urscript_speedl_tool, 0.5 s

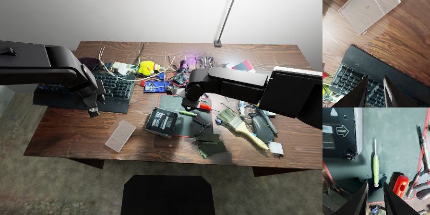R 112 543 309, -2 100 -1, 26 2 97, 24. L -251 478 294, 2 100 6, -91 4 -42, 25. Base. Camera 603, -1 87 49, 100 1 0

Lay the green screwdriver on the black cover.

speedl(in_tool([-0.005, -0.005, 0.033, 0.00, -0.02, -0.01]), a=5) # right
rq_move(191) # right
speedl(in_tool([-0.007, 0.009, -0.001, 0.00, -0.01, 0.02]), a=5) # left
rq_move(189) # left
set_base([0.000, 0.000, 0.000])
